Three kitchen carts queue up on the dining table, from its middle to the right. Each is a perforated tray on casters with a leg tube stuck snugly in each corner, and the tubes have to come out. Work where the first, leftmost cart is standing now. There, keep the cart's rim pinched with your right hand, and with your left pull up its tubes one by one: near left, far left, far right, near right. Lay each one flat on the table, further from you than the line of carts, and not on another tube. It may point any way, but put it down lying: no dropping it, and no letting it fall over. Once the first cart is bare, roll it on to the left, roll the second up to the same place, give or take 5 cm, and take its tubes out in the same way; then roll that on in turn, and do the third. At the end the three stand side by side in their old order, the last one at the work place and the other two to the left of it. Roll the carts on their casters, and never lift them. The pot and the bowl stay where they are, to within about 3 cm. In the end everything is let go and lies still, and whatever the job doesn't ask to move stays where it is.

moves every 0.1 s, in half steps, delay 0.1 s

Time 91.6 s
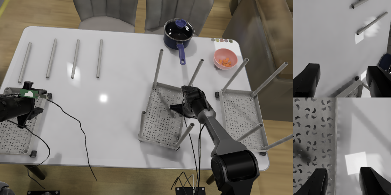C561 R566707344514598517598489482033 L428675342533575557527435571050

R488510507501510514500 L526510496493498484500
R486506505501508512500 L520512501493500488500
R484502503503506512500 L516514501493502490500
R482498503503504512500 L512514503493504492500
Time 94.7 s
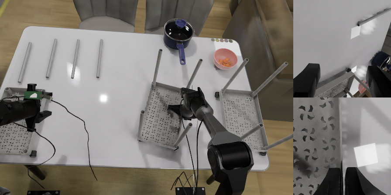C561 R562716345506599511597497476003 L436674339540573555510437577050

R430512476496496498498 L561488446480478463500
R430512474496496498498 L560488444477478461500
R432512472496496496498 L560490444477476459500
R430512472494496496498 L562490444477476457500
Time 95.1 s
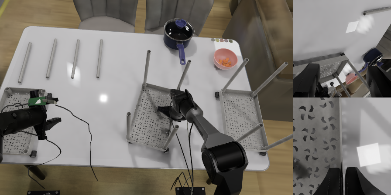C561 R551716343505599512597498477002 L445671331546570555488444582050

R430512472494496496498 L562490444475478458500
R430512474494496496498 L560490444475478458500
R432512472494498498498 L559492446473480458500
R432512472 L559492446473480456500
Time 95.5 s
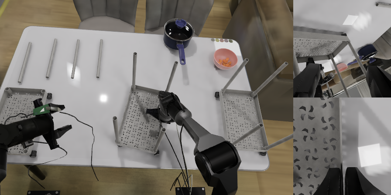C561 R540716341505599512598498480002 L454667324553565555466457584050

R434512472496498496498 L555492450473482458500
R454512477 L540498465478488467500
R461512479496500496498 L534500472480490471500
R467512480494500496498 L530500474480492473500
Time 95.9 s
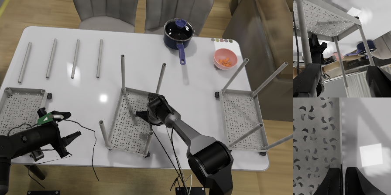C561 R530716338504599513598498482002 L461663317559559555451472583050

R469512482494502496498 L530500474480492473500
R475512484494500496498 L525502480482494477500
R481512483 L521502483483494481500
R487512483 L519502485483496481500
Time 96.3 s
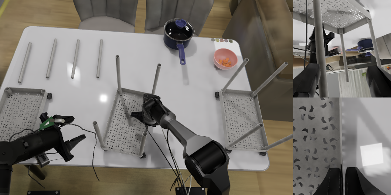C561 R525716338504599512598498482002 L465662314563556554445482582050

R487512483 L519504485485496481500
R487512483 L519504485485498483500
R487512483 L519504487485498483500
R489512483 L517504489485498483500
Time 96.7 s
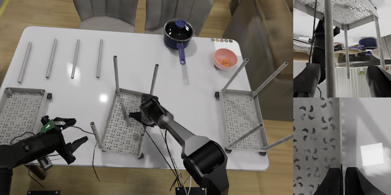C561 R523716337504599512598498482002 L467661312565554554442489581050

R493512484 L513506491485498487500
R495512486 L510508493487500489500
R497512486 L508508495490500493500
R499512486 L506510498491500493500
